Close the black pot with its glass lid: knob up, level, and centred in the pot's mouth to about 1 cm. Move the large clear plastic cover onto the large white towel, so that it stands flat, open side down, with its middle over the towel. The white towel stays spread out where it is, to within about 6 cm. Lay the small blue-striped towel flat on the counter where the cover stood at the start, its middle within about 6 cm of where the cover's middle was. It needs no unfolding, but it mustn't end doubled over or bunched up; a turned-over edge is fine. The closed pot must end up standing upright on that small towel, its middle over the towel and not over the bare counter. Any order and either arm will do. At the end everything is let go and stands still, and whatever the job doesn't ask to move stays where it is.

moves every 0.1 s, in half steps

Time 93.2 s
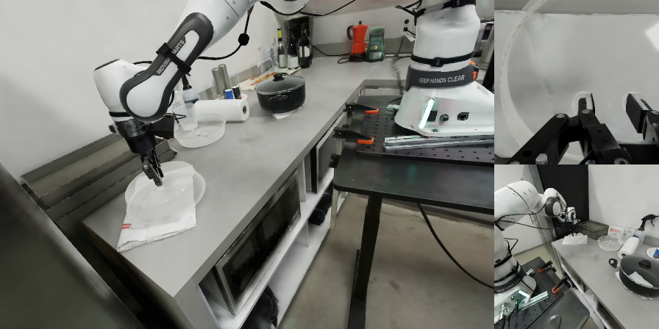C533 R411605397500600500523500403039e523496404

R503498499500500500514
R503498499500500500505
R503498499500500500505
hold
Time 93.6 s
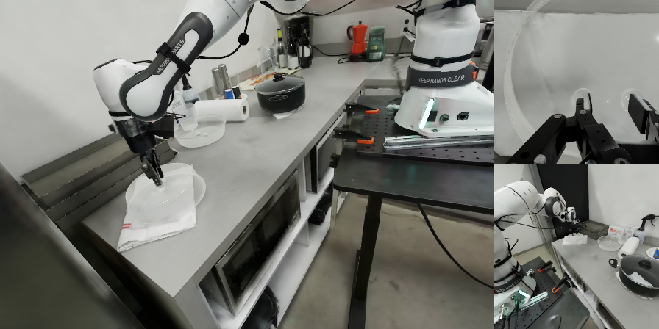C533 R411604397500600500523500403043e523495404

hold
R505504498
R505504498
R505504498
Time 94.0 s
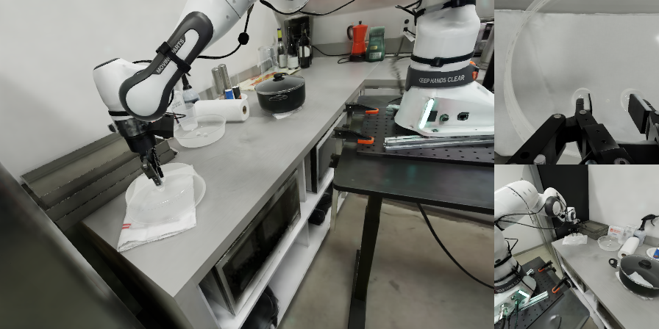C533 R411604396500600500524500403043e523495404

R503502499
hold
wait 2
R500478500
R500456500
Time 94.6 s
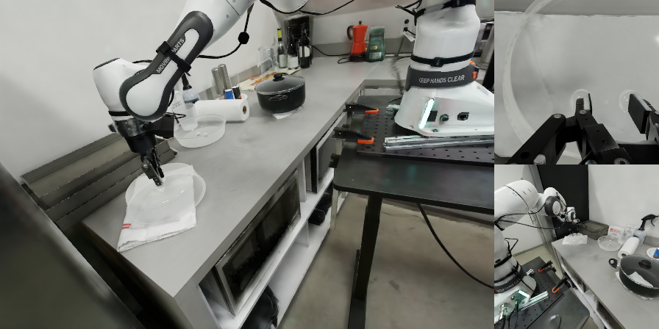C533 R411604396500600500523500403043e523494404

R511412500
R523378500
R546356502
R567346503
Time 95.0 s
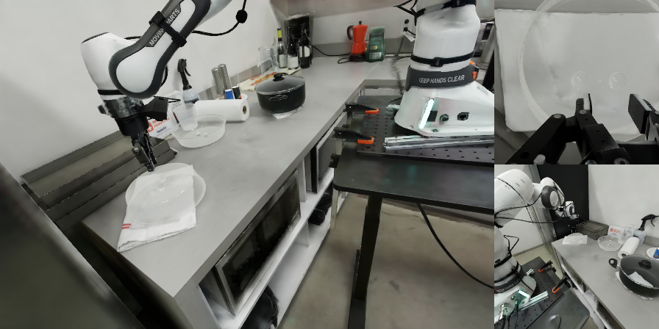C533 R411591396498600501524501403043e525484404

R574370506
R574398506498502495500
R558444504498502495500
R542478501
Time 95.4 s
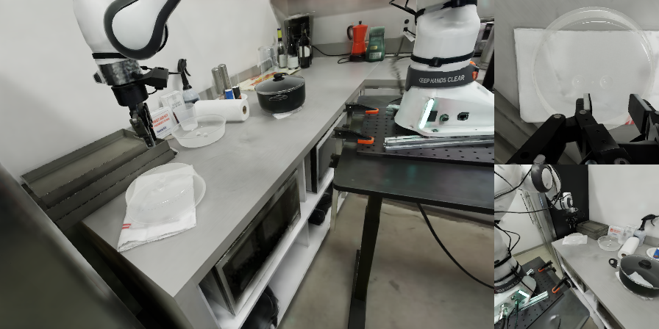C533 R419571397499600501523502403043e532466406

R526500499
R513508499
R504508500
hold
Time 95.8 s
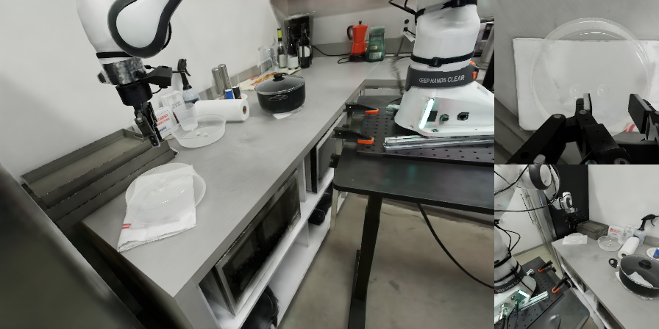C533 R422572397501600501523501403043e533463406

R496500500
R494498498
R494500498
R494500498
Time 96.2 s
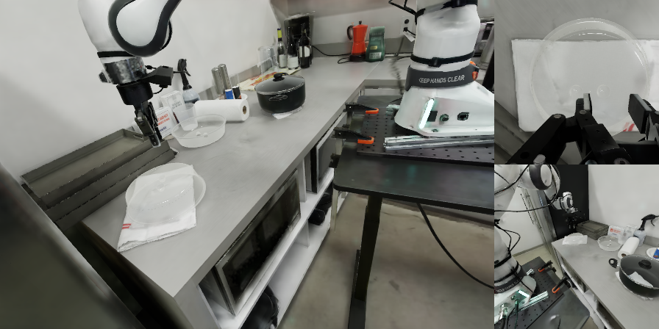C533 R422572397501600500522500402043e533463407

R494500498
R494500498
R496502500
hold
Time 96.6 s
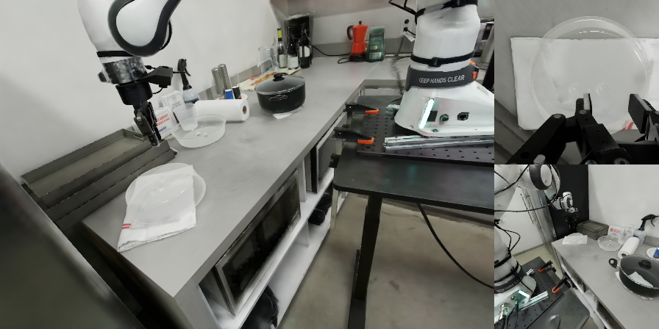C533 R421572396500600500522500402043e533463407

hold
hold
hold
hold
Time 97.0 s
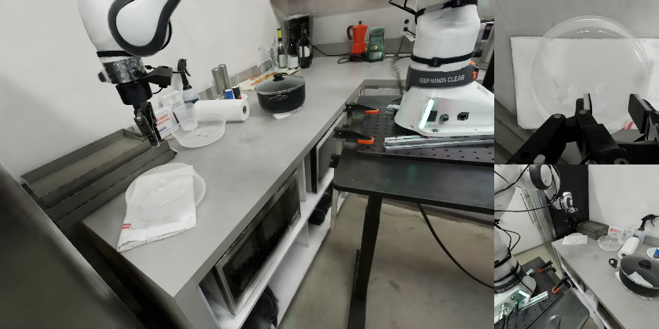C533 R421572396500600500523500403043e533463407

hold
hold
hold
hold
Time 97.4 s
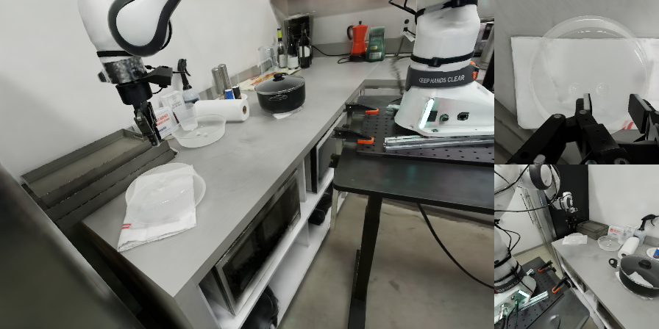C533 R421572396500600500523500403043e533463407

hold
hold
hold
hold
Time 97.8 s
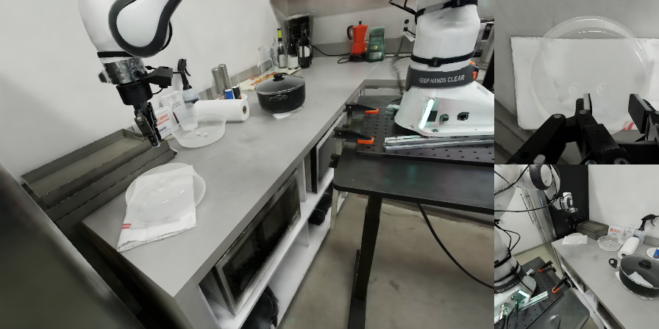C533 R421572397500600500523500403043e533464407

done
